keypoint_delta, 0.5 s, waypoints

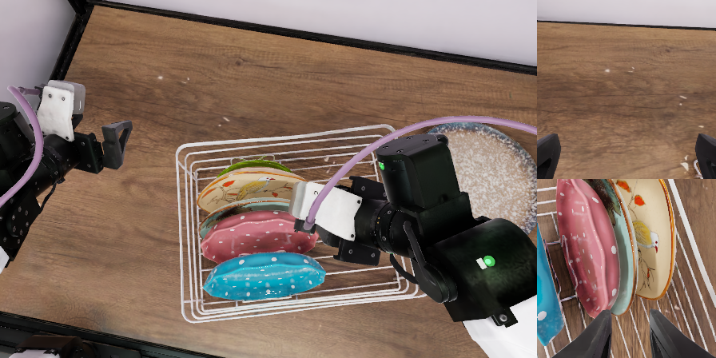R 73 526 124, -53 79 31, 21 -24 95, 24. L -273 569 285, 29 55 78, 96 -11 -27, 88. Camera 758, 0 95 31, 100 0 0

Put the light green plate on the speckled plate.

R460554530500498503496499494 L500500500500500500500500500
